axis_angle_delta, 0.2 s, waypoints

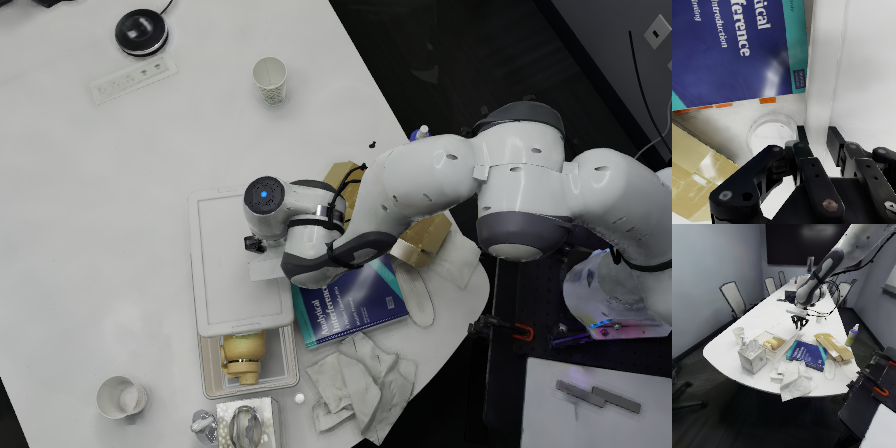R 660 -5 134, 0 0 -100, 95 30 0, 26. Camera 486 355 1483, 5 -31 -95, -99 -15 0

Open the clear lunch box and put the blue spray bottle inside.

position: 0.2 0.3 0.3; gripper: 6.6
